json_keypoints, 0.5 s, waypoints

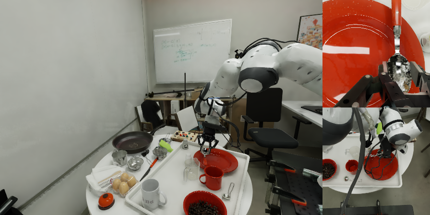R 540 -146 63, 5 52 -85, 95 23 20, 39. Camera 315 732 595, 50 -83 -26, -86 -51 -5
{"arm": {"points": [534.8, -208.6, 164.9, 512.3, -152.5, 57.0, 568.6, -138.7, 68.7]}}

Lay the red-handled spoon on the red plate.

{"arm": {"points": [536.8, -212.5, 161.5, 533.4, -153.5, 56.6, 552.6, -148.7, 60.6]}}
